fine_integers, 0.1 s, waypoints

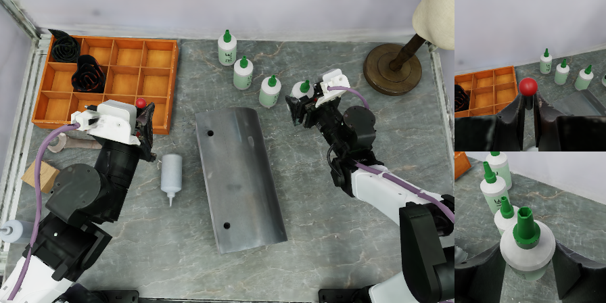R 482 -173 128, 88 43 -17, 44 -90 0, 50. L 357 142 330, 97 -25 -2, -25 -97 -3, 9. Camera 116 2 866, 29 0 -96, -1 -100 0
48209,-17325,12794,-21466,-5002,-18080,4980,35711,14246,33042,21165,-3095,20832,874

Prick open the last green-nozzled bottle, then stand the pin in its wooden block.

48833,-18315,11556,-21687,-4522,-18387,787,35755,16670,31928,21135,-2538,21184,0
